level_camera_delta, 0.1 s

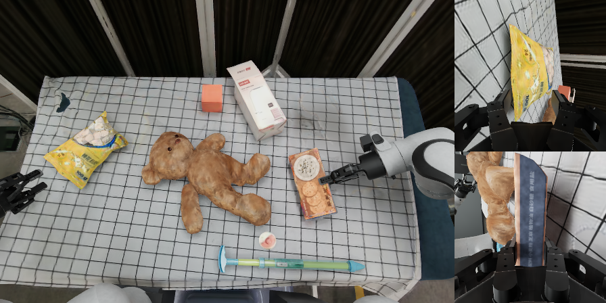R 308 779 220, -85 49 -21, 48 87 11, 31. L -540 758 212, 54 45 72, 27 -89 36, 54. Camera 841, 1 93 37, 100 -1 0

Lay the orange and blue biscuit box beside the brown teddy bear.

R502502498500500500540 L507518511500500500500
